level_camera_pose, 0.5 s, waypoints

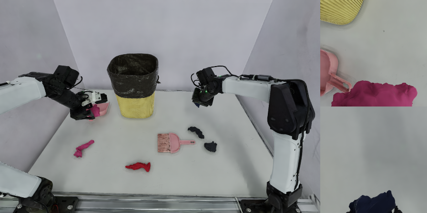R 213 518 647, -10 82 56, 95 25 -20, 35. L -295 469 498, 27 88 40, 33 31 -89, 52. Camera 655, 1 65 76, 100 -2 0
R553630412490582556595525480035 L426617374527588540533531411052

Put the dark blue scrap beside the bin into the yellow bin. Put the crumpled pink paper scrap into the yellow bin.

R544610416477563574595531503028 L429596384539570560552537423046
